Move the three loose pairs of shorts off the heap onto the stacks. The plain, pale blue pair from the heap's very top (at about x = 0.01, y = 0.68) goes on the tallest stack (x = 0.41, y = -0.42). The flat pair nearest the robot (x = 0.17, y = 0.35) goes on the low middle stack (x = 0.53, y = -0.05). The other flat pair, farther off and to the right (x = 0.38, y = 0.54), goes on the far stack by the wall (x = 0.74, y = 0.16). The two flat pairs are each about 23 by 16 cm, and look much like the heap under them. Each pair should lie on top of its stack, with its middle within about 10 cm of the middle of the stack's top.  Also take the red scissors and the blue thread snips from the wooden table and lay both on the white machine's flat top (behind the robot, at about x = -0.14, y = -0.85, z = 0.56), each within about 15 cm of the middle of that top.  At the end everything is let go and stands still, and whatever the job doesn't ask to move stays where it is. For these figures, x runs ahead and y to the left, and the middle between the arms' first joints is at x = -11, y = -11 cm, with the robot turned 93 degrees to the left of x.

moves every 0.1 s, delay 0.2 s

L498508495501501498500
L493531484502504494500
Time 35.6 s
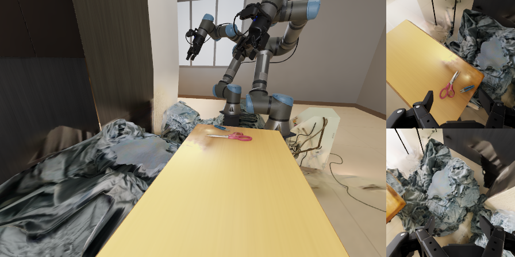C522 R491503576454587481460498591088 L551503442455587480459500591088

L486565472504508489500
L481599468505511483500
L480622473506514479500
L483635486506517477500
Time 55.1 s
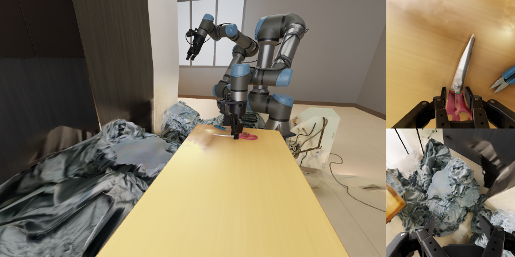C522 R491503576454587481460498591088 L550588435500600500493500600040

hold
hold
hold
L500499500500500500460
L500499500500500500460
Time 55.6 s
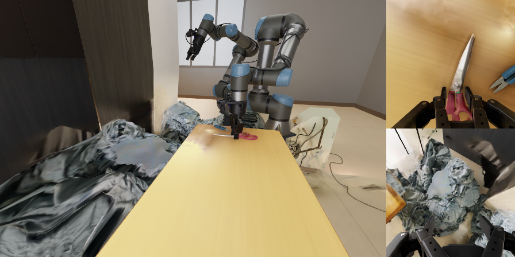C522 R491503576454587481460498591088 L550588435500600500493500600040

L500500500500500500463
L500500500500500500469
L500500500500500500469
L500500500500500500469
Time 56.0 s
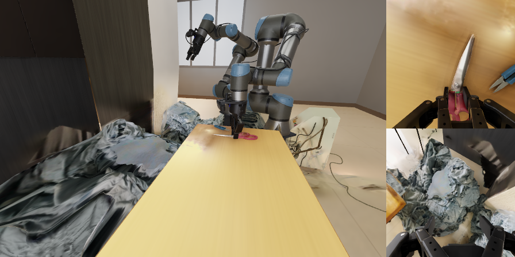C522 R491503576454587481460498591088 L550588435500600500493500600031

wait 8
L500499500
L500498500
L500496500
L500495500
L500492500
L500490500
L500492499
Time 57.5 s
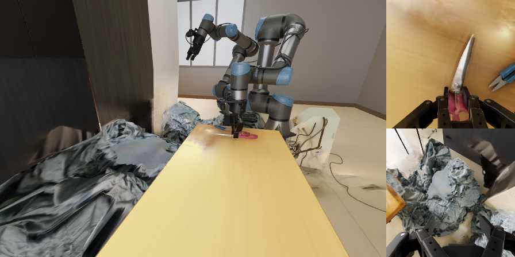C522 R491503576454587481460498591088 L550587435500600501493499600031

L500497499
hold
hold
hold
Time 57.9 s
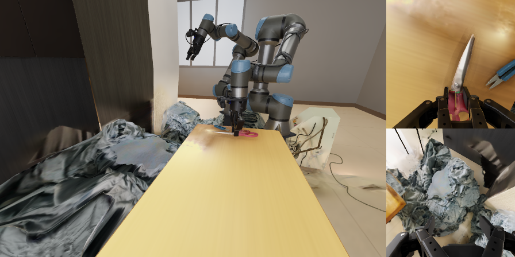C522 R491503576454587481460498591088 L550585435500600500493500600031

L500485500
L500470500
L500453500
L500449500
L500465500
L500485500
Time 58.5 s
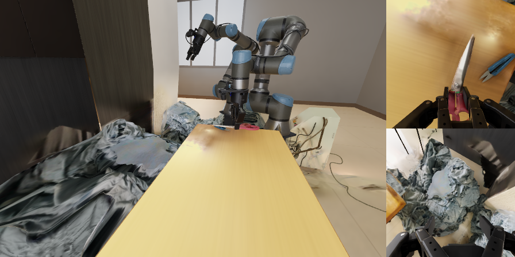C522 R491503576454587481460498591088 L550573435500600501493499600031

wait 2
L502500498500499500490
L507499490500495500490
L515497479500490500490
L525495469500484500490
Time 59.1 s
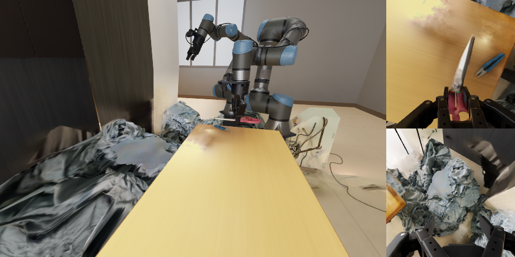C522 R491503576454587481460498591088 L550567435500600500492500600031

L535493460500479500490
L545492454500475500490
L555490449499471500490
L566489448499467500490
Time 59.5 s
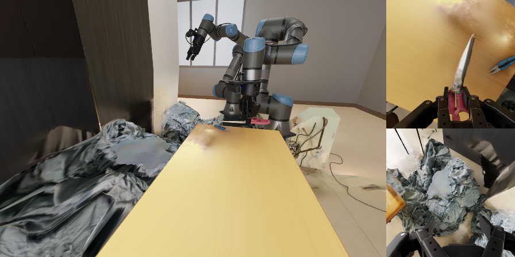C522 R491503576454587481460498591088 L560566423500600501472499596031

L576488449500464500490
L586487453500462500490
L594487460500460500490
L601487469500459500490
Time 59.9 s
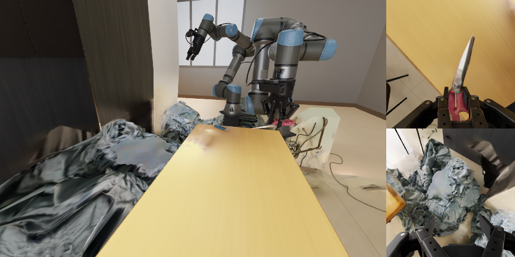C522 R491503576454587481460498591088 L585562405500600500435500576031

L605486478500458500490
L607486488500458500490
L606486498500458500490
L604487509500459500490
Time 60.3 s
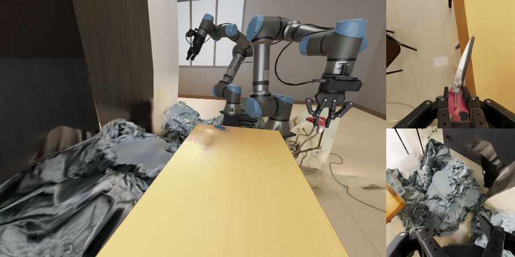C522 R491503576454587481460498591088 L617558394500600500408500540031

L599487518500461500490
L592487526500463500490
L584488531500465500490
L574489535500468500490
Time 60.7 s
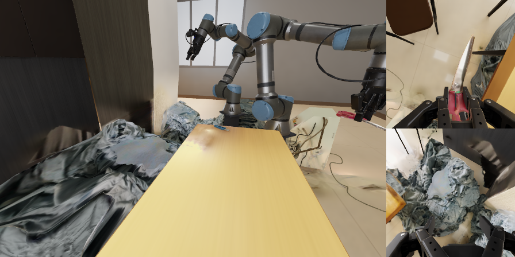C522 R491503576454587481460498591088 L659553397500600500402500483031

L563490535500471500490
L552491533500476500490
L541493529500480499490
L529495523500486499490
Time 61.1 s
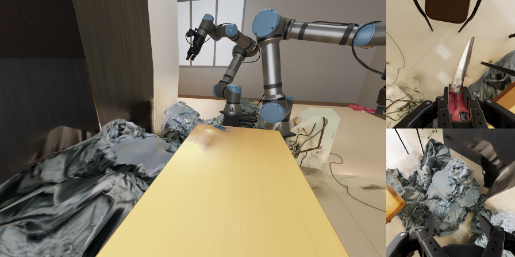C522 R491503576454587481460498591088 L685549410499600500416500446031

L517496514500491500490
L507498506500496500490
L502498501
hold
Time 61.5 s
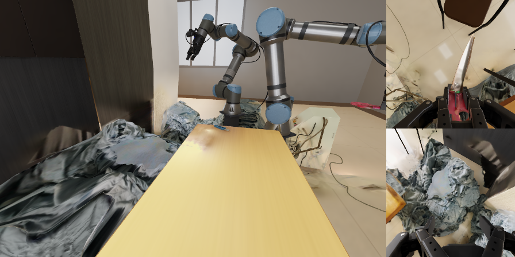C522 R491503576454587481460498591088 L695548417500600500426500433031

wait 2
L505500501500499500490
L519501504500494500490
L540502509499487500490
L562504517499480499490
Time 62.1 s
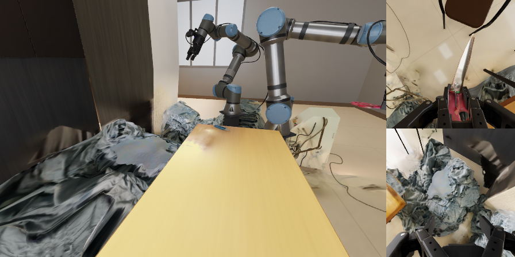C522 R491503576454587481460498591088 L697548417500600500427500431031

L581507527499474499490
L596511541499469499490
L608516558499465499490
L614521578499461499490
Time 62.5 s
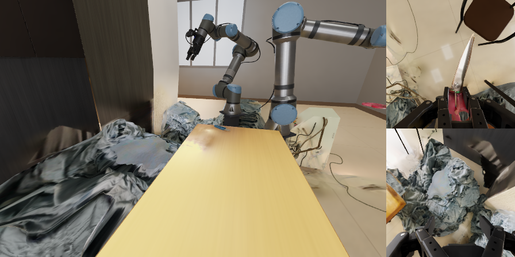C522 R491503576454587481460498591088 L715549423501600499443500418031

L616527599499458499490
L573519570499472499490
L568524582499472499490
L570530605499467498490
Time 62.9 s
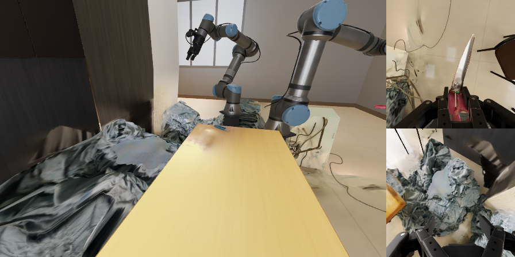C522 R491503576454587481460498591088 L760557453503600499493499400031

L562527596499471499490
L549529603499471499490
L544536623499468499490
L538532610499471499490
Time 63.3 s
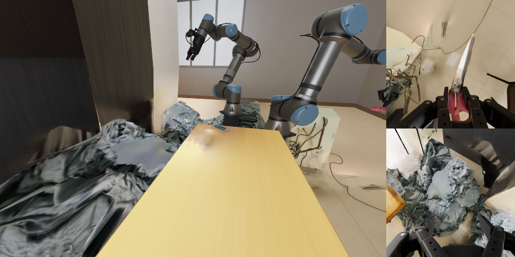C522 R491503576454587481460498591088 L782566485505600499528498404031

L523534609499473499490
L514539622499471499490
L511534610500474499490
L500534600500477499490
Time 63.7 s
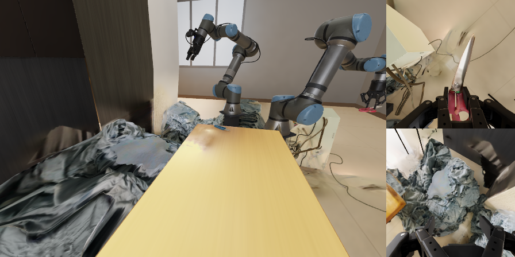C522 R491503576454587481460498591088 L794578526506600500561497421032

L491536603500476499490
L483546631499470498490
L479538605499475498490
L480529577500482499490
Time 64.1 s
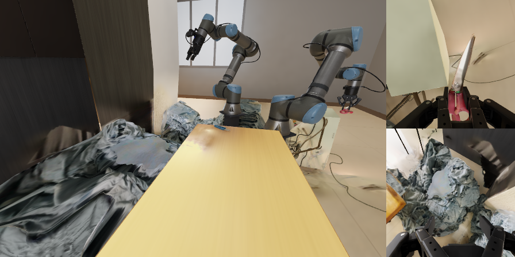C522 R491503576454587481460498591088 L794592568507600503584495446032

L487518547500489500490
L494509521500495500490
L498503506
hold
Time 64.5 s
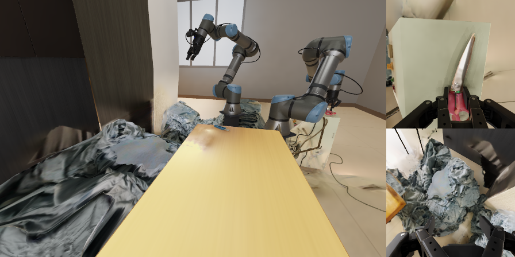C522 R491503576454587481460498591088 L788602594508600504593494464032

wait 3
L500501500
L500502500
L500502500
L500503500
L500504500
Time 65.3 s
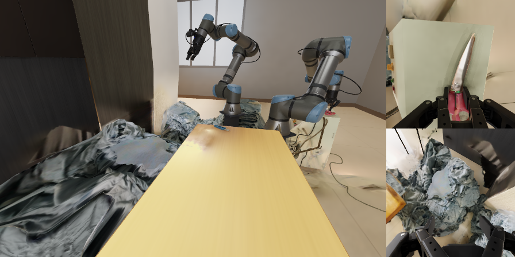C522 R491503576454587481460498591088 L787602595508600504594494465032

L500504500
L500504500
L500504499
L500504499
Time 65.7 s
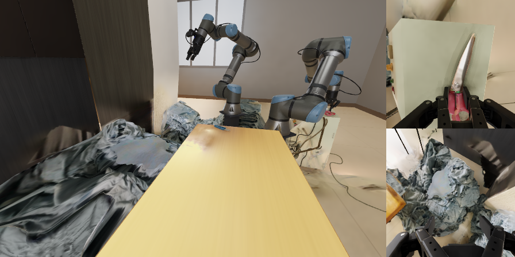C522 R491503576454587481460498591088 L787603595508600504594494465032

L499504499
L500504500
L500504500
L500504500
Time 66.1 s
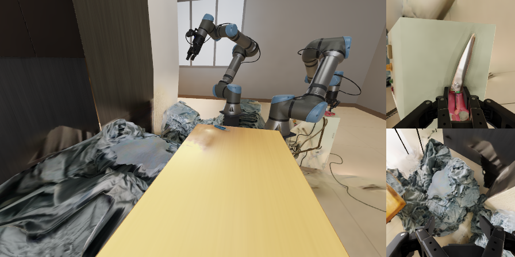C522 R491503576454587481460498591088 L787603595508600504594494465032

L500503500
L500504500
L500500500
hold
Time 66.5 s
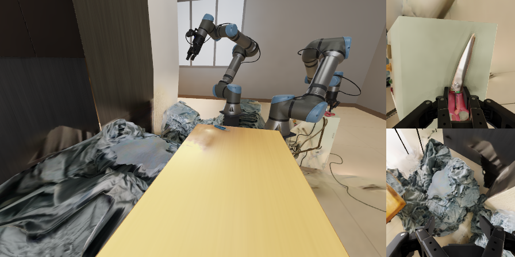C522 R491503576454587481460498591088 L787604595508600504594494465032

L499499500
L500499500
hold
hold
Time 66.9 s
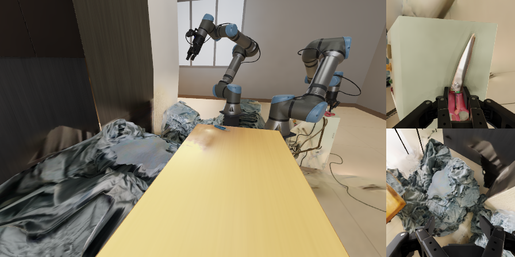C522 R491503576454587481460498591088 L787604595508600504594494465032

L500499500500500500517
L500499500500500500517
L500499500500500500517
L500499500500500500510
L500484500
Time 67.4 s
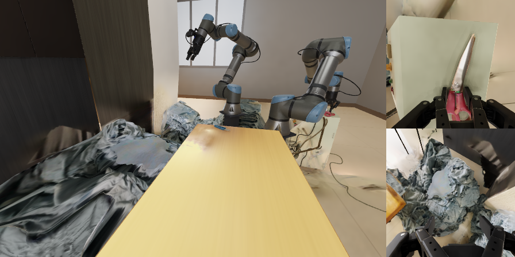C522 R491503576454587481460498591088 L787604595508600504594494465044

L500469500
L501458500
L501459500
L500474500
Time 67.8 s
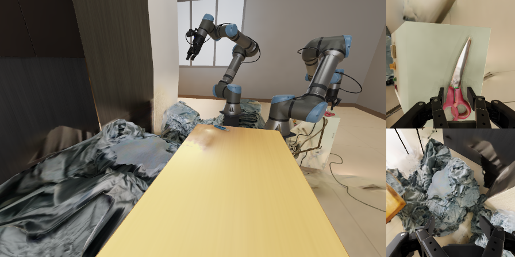C522 R491503576454587481460498591088 L787597595508600503594494465049

L500489500
hold
hold
hold
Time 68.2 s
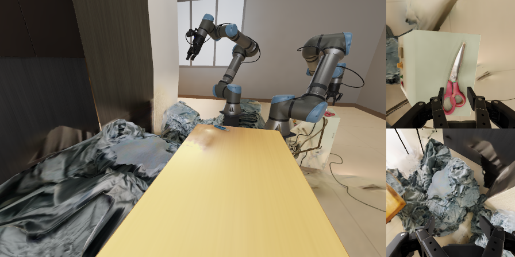C522 R491503576454587481460498591088 L787589595508600504594494465049

L502499493500502500500
L508493474500507500500
L516485445501514500500
L522476414501522501500
L522470387501528501500
L516465363501535502500
L504462344501540502500
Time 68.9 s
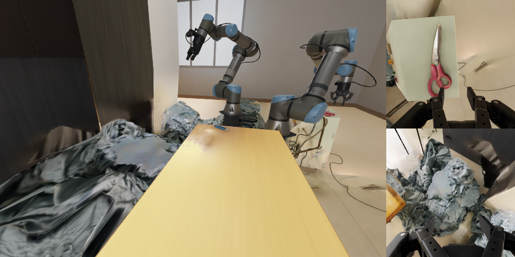C522 R491503576454587481460498591088 L792584579508600503588494452049

L498475396501527501500
L487475390500529501500
L473472371501535502500
L475475385501531502500
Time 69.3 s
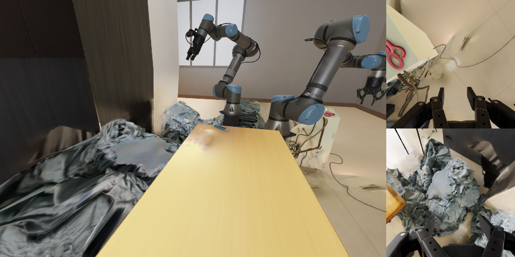C522 R491503576454587481460498591088 L795571527507600501557497418049

L461476389501532501500
L441476378501538501500
L447478392501534501500
L437481403501533501500
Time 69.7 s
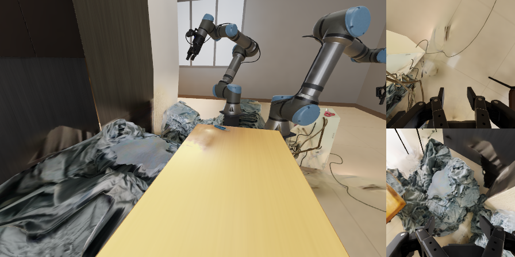C522 R491503576454587481460498591088 L788564493506600500528498404049

L419482402501538502500
L426484413501534501500
L422486429501532501500
L409488433501535501500
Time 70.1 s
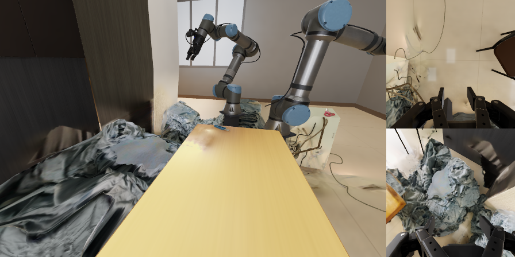C522 R491503576454587481460498591088 L758554445503600498471499404049

L419489441501531501500
L423492457501529501500
L417495463502530501500
L391494457502539501500
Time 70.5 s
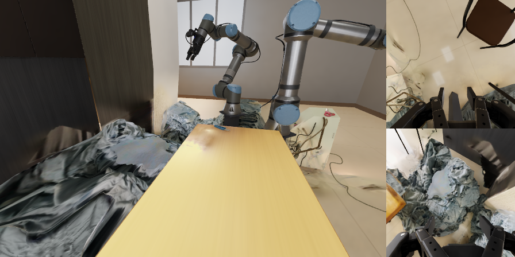C522 R491503576454587481460498591088 L730550423502600498437500422049

L406496473501534500500
L424498484501528501500
L444500492501521501500
L466501496501512501500
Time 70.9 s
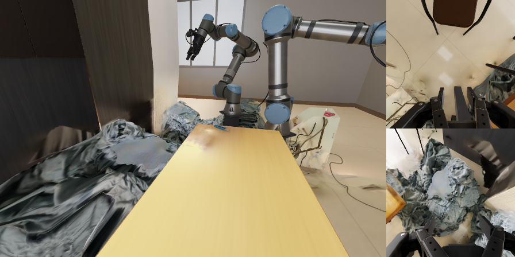C522 R491503576454587481460498591088 L696548410501600499411500455049

L485501499500505500500
L496500500
hold
hold
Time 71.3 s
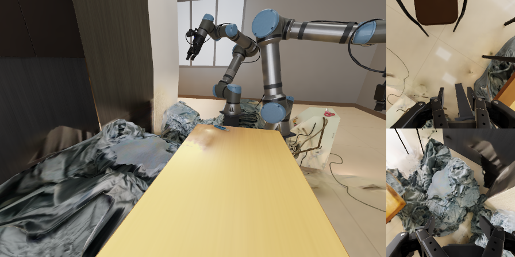C522 R491503576454587481460498591088 L684547409500600500405500468049

hold
L497501498500501500500
L490503494500505500500
L479506488500511500500
L468510481500517500500
L456512476500521500500
L445515474500526500500
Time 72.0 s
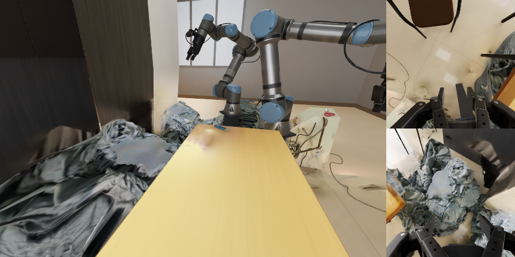C522 R491503576454587481460498591088 L681548407500600500403500474049

L434517474501530500500
L424519477501534500500
L415520481500537500500
L407522488500541500500
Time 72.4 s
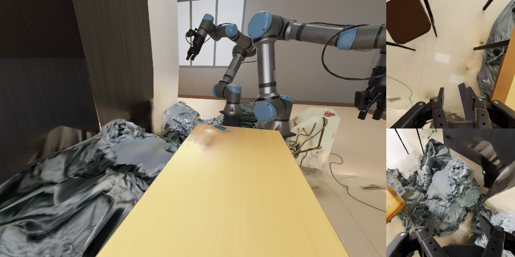C522 R491503576454587481460498591088 L659554397500600500401500510049

L400523495500543500500
L396524505501544500500
L395524516500545500500
L396524528500546500500
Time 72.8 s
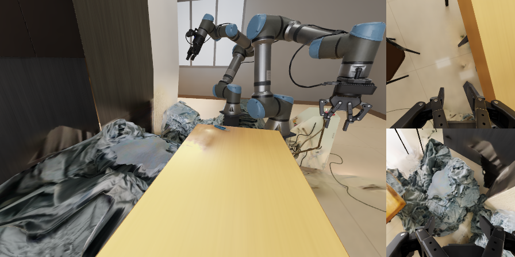C522 R491503576454587481460498591088 L624561393500600500419500558049

L398524539500547500500
L403524549501546500500
L410523557501545500500
L419522564500544500500
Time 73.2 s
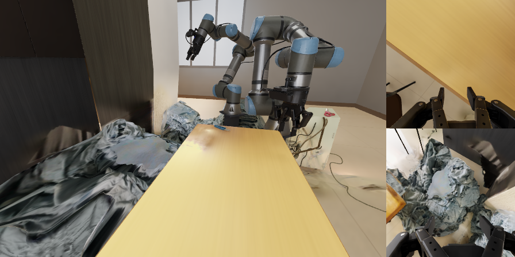C522 R491503576454587481460498591088 L586570403500600500465500594049

L429521569500542500500
L439520571500540500500
L450518570500536500500
L459517566500533500500
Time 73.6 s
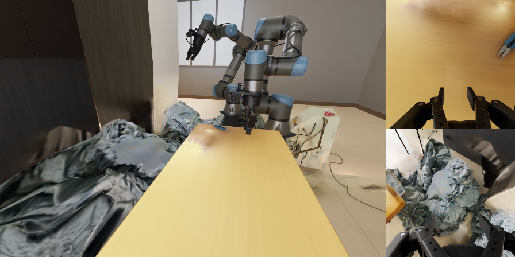C522 R491503576454587481460498591088 L557577427500600500519500598049

L469515561500529500500
L476513554500526500500
L484510545500521500500
L489508533500515499500
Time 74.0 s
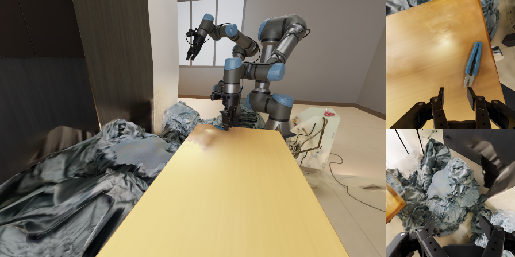C522 R491503576454587481460498591088 L543583450500600500557500582049

L494505520500509499500
L498503508500504500500
L500501502
hold
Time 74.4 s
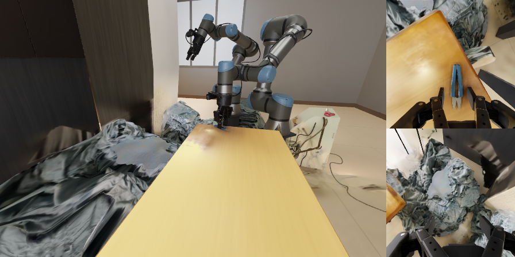C522 R491503576454587481460498591088 L539585461500600500571500571049

hold
hold
L500501500500500500486
L500502500500500500486
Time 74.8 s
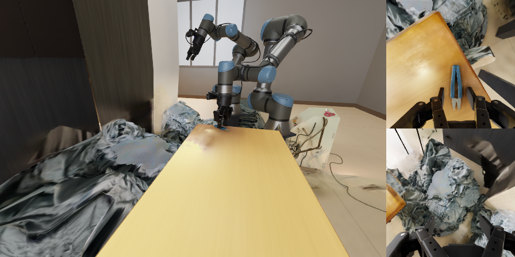C522 R491503576454587481460498591088 L539586462500600500571500570049

L500503500500500500487
L501503501
L501503501
L501503501
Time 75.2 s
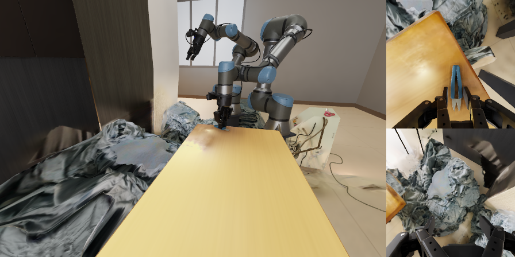C522 R491503576454587481460498591088 L539586462500600500571500570034

L500502500
L500502500
L500502500
L500502500
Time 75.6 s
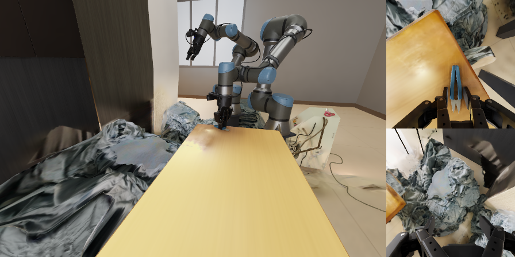C522 R491503576454587481460498591088 L539587462500600500571500570034

L500503500
L500503500
L500502500
L500502500
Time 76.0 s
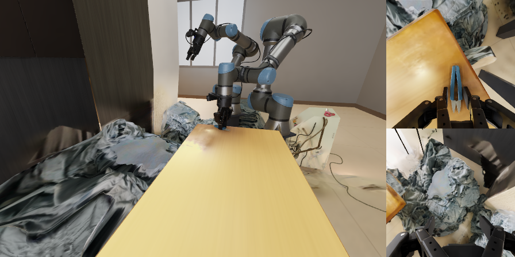C522 R491503576454587481460498591088 L539588462500600500571500570034

hold
L500502500
L500500500
hold
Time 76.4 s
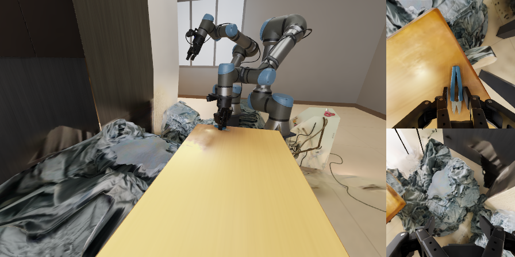C522 R491503576454587481460498591088 L539588462500600500571500570034

L500499500
L500498500
L500497500
L499497500
hold
L499499500500500500466
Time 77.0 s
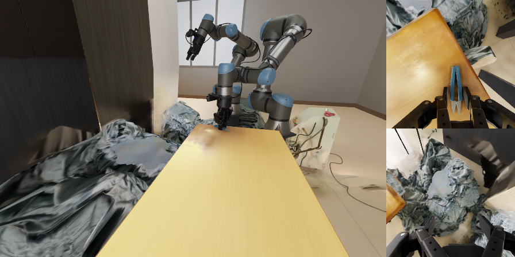C522 R491503576454587481460498591088 L539588462500600500571500570034

L500499500500500500466
L500499500500500500468
L500500500500500500482
L500500499500500500482
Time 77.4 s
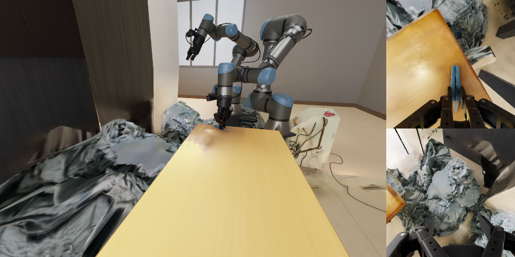C522 R491503576454587481460498591088 L539587462500600500571500570018

L500500499500500500482
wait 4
L500498500
L500495500
L500480500
L500467500
L500451500
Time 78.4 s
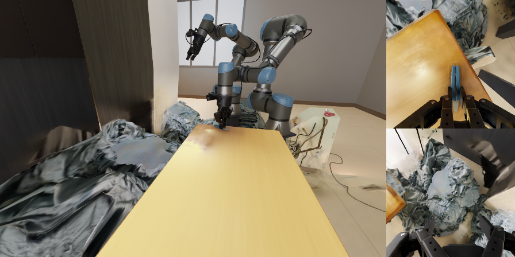C522 R491503576454587481460498591088 L539586462500600500571500570018

L500444500
L500460500
L500483500
hold
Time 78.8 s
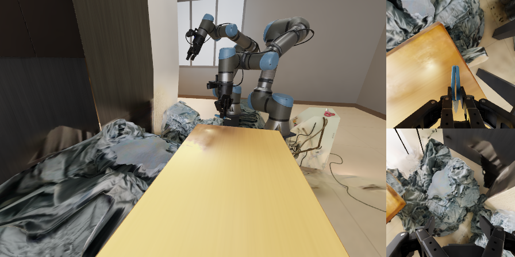C522 R491503576454587481460498591088 L539569462500600500571500570018

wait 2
L501501498500499500490
L503499491500496500490
L508498479500490500490
L513496467500485500490
L519495456500480500490
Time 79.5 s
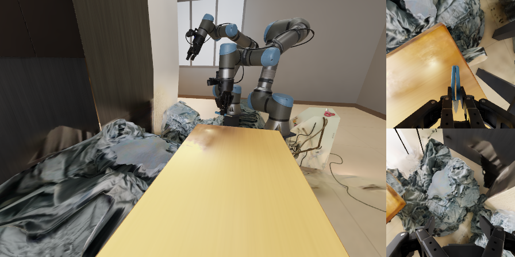C522 R491503576454587481460498591088 L540567460500600500569500572018

L525493448500476500490
L533492441500471500490
L541490437500468500490
L551490434500465500490
